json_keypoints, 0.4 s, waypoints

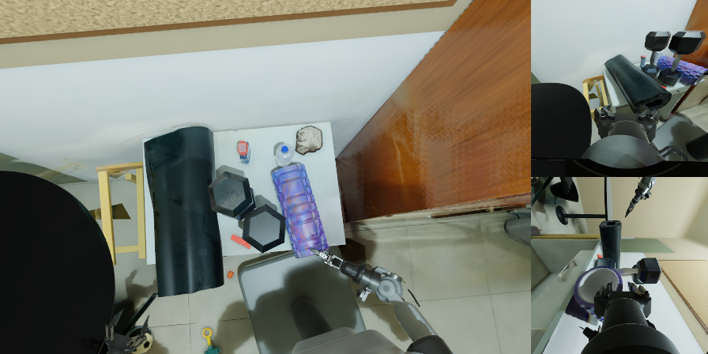R 311 -70 127, 70 71 0, 0 0 100, 47. L 298 562 187, 69 -43 -59, -53 -85 0, 89. Camera 404 78 1421, 16 -5 -99, -30 -95 0
{"right": {"points": [226.9, -155.7, 126.1, 310.9, -69.9, 93.1, 310.7, -70.1, 160.1]}, "left": {"points": [215.6, 613.5, 257.5, 269.4, 515.7, 187.3, 326.9, 608.8, 187.0]}}

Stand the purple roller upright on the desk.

{"right": {"points": [227.5, -156.0, 126.2, 311.7, -70.4, 95.7, 311.6, -70.5, 157.2]}}
